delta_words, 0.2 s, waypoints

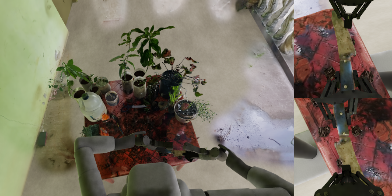R 232 1148 212, -59 79 16, 27 1 96, 0. L 123 1163 237, 66 75 -8, -12 -1 -99, 28. Camera 1228, -1 87 49, 100 1 0

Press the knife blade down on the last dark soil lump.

R right 16 up 32 away 7 tipaway 0 L left 8 up 3 away 28 tipaway 0 close 28
